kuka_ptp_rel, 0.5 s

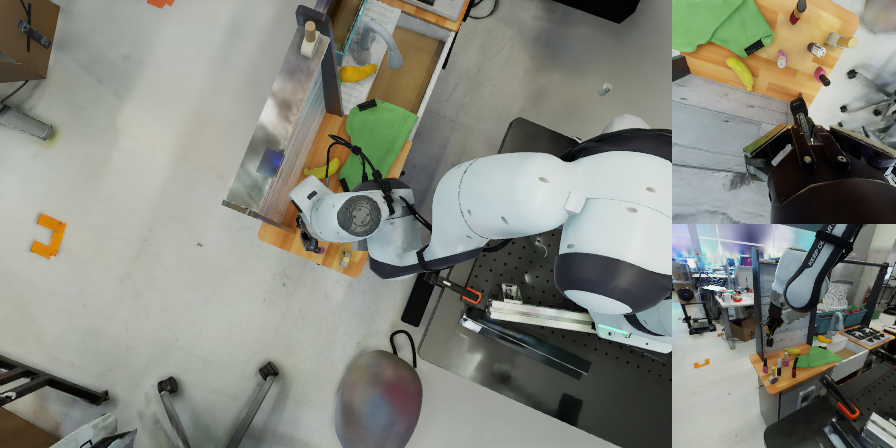R joints -5 52 12 -105 -34 174 14, 678 137 169, 31 12 -94, -37 93 -1, 15. Camera 584 162 1259, 2 -5 -100, -91 -42 0

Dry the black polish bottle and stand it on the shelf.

PTP_REL {A1 -0.34, A2 0.72, A3 -10.93, A4 -5.52, A5 3.66, A6 8.37, A7 8.99}
GRIP(0.0)
